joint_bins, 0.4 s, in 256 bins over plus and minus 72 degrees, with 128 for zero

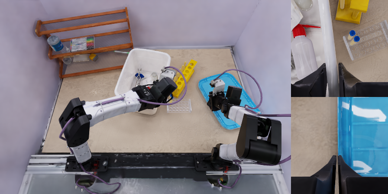R joints -14 79 28 5 -24 -22, 310 -325 35, 70 23 -68, 30 -95 -2, 2. L joints -60 102 82 -29 -29 -26, 288 -55 160, 70 -26 -67, -37 -93 -3, 17. Camera -143 6 898, 50 2 -87, 0 -100 -2

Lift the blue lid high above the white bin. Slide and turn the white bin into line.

134 117 154 91 121 127 0 143 99 98 132 160 158 10
